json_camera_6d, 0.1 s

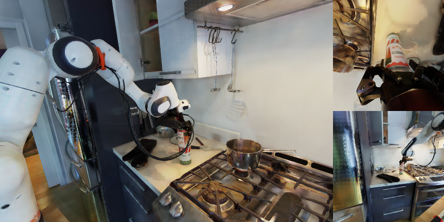R 98 135 951, 33 78 53, -79 -8 61, 88. Camera 552, -8 -97 -24
{"arm": {"position": [0.098, 0.135, 0.951], "rotation": [-0.520, 0.619, -0.589, -0.786, -0.076, 0.613], "gripper": 0.088}}

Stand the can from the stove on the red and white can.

{"arm": {"position": [0.098, 0.129, 0.948], "rotation": [-0.519, 0.623, -0.585, -0.785, -0.076, 0.614], "gripper": 0.088}}
